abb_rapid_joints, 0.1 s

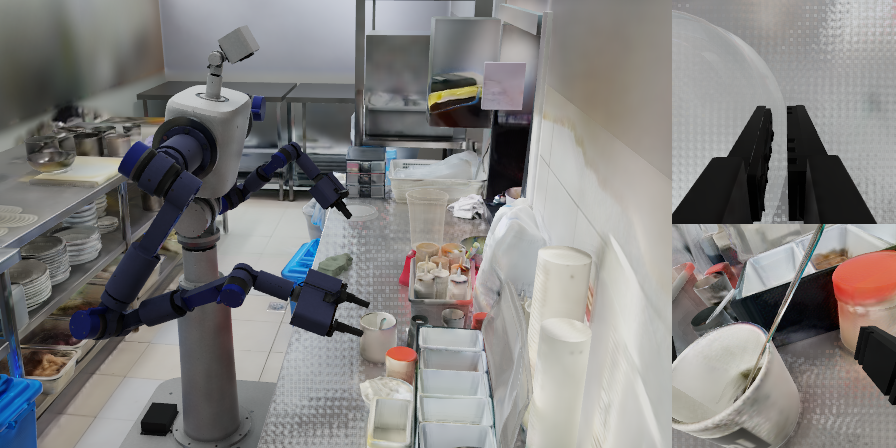R joints -112 80 119 -143 39 45 7, 454 -425 123, 94 1 -34, -10 -94 -31, 82. L joints 81 75 -58 -137 6 87 -23, 359 347 99, 66 -14 -74, -22 -98 -1, 6. Camera 539 -1776 843, -10 93 -34, 99 10 0
T_ROB_R: MoveAbsJ [-111.9,79.5,119.2,-143.0,38.9,45.4,6.7], vmax, fine, tool0;
T_ROB_R: g_MoveTo 81.6;
T_ROB_L: MoveAbsJ [81.4,75.1,-57.8,-136.7,5.8,87.3,-23.0], vmax, fine, tool0;
T_ROB_L: g_MoveTo 6.1;

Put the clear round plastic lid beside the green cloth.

T_ROB_L: MoveAbsJ [77.6,75.8,-54.4,-133.5,4.5,86.2,-25.5], vmax, fine, tool0;
T_ROB_L: g_MoveTo 0.0;
